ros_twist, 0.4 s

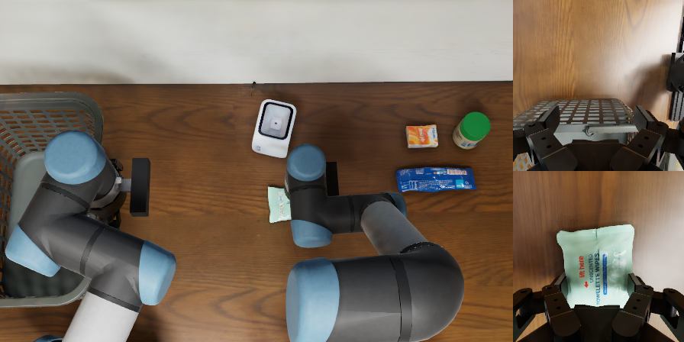R 442 -93 21, 0 -1 -100, -100 -2 0, 64. L 331 256 357, 0 0 -100, -100 -1 0, 85. Camera 44 9 1412, 32 0 -95, -1 -100 0

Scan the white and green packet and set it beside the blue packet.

right_twist: {linear: {x: 0.002, y: 0.000, z: 0.035}, angular: {x: 0.00, y: -0.02, z: 0.00}}
right_gripper: {position: 0.047}
left_twist: {linear: {x: 0.000, y: 0.000, z: 0.000}, angular: {x: 0.00, y: 0.00, z: 0.00}}
left_gripper: {position: 0.085}
